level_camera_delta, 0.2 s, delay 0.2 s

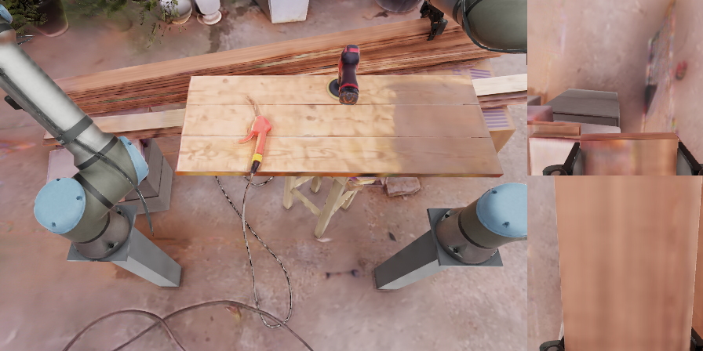R 624 928 1101, 0 100 0, 20 0 -98, 78. L -885 948 793, 0 100 0, -16 0 99, 74. Camera 1595, -2 89 45, 100 2 0

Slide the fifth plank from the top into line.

R485498497500501500486 L481502515500502500489
